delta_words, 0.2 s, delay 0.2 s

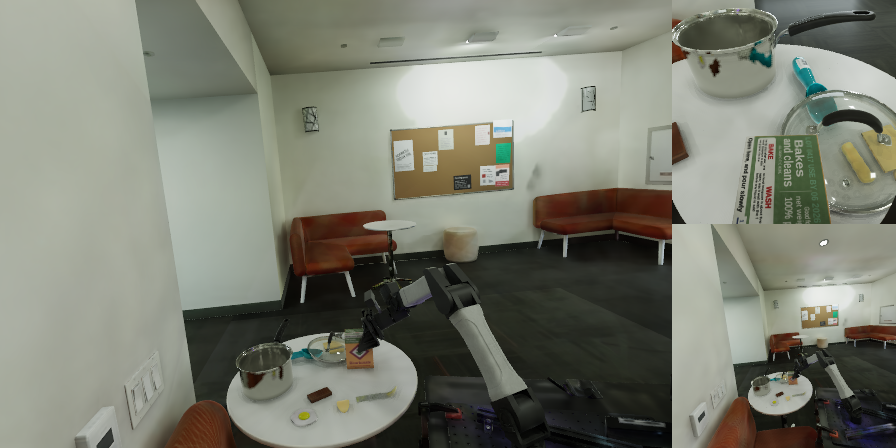R 33 580 1103, -90 44 6, 8 3 100, 48. Camera 647, -1 14 99, 100 9 0

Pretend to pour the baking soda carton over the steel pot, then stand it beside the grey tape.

R left 3 up 40 away 2 tipaway 0 close 18
